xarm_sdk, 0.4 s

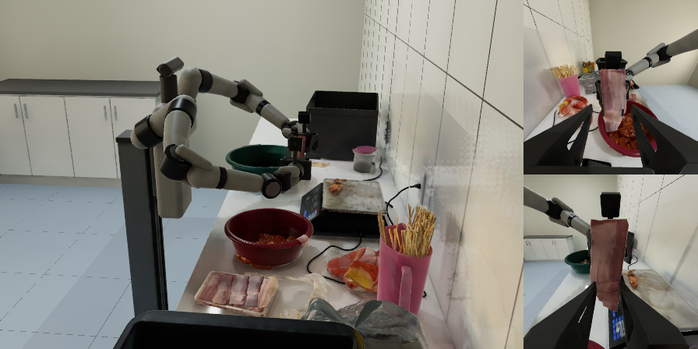R 440 -68 282, 7 100 1, 100 -7 0, 34. L 445 -28 314, -7 -100 0, -100 7 0, 59. Camera 497 -1749 847, -10 93 -34, 99 11 0
right.set_servo_cartesian([439.7, -67.7, 282.3, 6.0, -89.4, -100.2])
right.set_gripper_position(326)
left.set_servo_cartesian([445.3, -27.7, 314.3, 115.0, -89.8, -29.0])
left.set_gripper_position(558)

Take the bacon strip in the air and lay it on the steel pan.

right.set_gripper_position(309)
left.set_servo_cartesian([441.6, -44.9, 316.0, 159.3, -89.7, -73.6])
left.set_gripper_position(563)
